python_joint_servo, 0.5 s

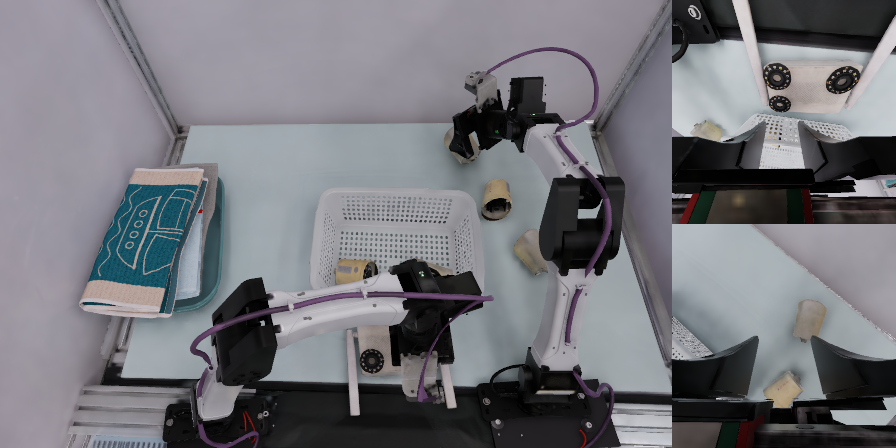R joints -4 123 102 -22 -32 -24, 563 -266 139, 67 48 -57, 57 -82 -2, 82. L joints -77 116 100 -69 5 106, 118 -96 109, -6 -12 -99, 4 99 -12, 52. Camera -171 24 959, 54 3 -84, -5 -100 -6
right.servo_j([-0.072, 2.148, 1.787, -0.380, -0.553, -0.415])
right.gripper.move(0.082)
left.servo_j([-1.337, 2.018, 1.742, -1.203, 0.093, 1.857])
left.gripper.move(0.052)

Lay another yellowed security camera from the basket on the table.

right.servo_j([-0.021, 1.996, 1.772, -0.756, -0.584, -0.591])
left.servo_j([-1.302, 1.852, 1.705, -1.170, 0.203, 1.806])
